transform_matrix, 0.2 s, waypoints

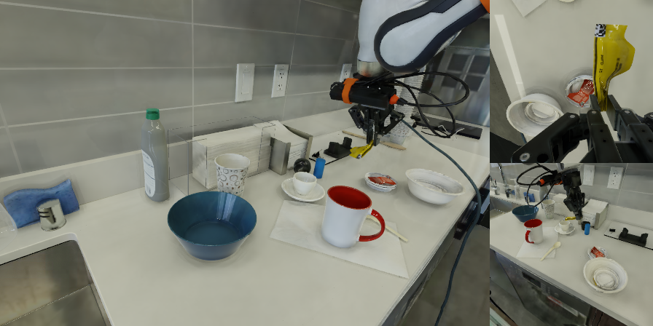R 493 -195 173, -7 -32 -94, 100 -1 -7, 15. Camera 220 506 393, 67 -61 -43, -64 -76 8
matrix: -0.015 0.997 -0.073 0.493 0.947 -0.009 -0.321 -0.195 -0.321 -0.074 -0.944 0.173; gripper: 0.015

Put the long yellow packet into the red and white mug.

matrix: 0.039 0.996 -0.080 0.472 0.915 -0.068 -0.399 -0.145 -0.402 -0.058 -0.914 0.207; gripper: 0.000
